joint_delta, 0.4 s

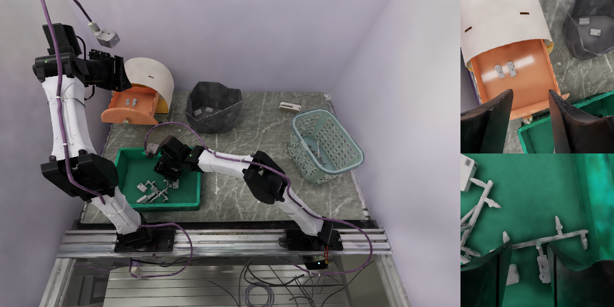R joints 62 143 116 -19 -11 -11, 268 255 33, 15 69 -71, 98 -21 0, 45. L joints 17 105 124 -62 29 23, 447 365 347, 76 -28 -59, -34 -94 1, 45. Camera -125 37 852, 51 -4 -86, -1 -100 4

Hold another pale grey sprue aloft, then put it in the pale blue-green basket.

R499509525508515506501 L500500500500500500499
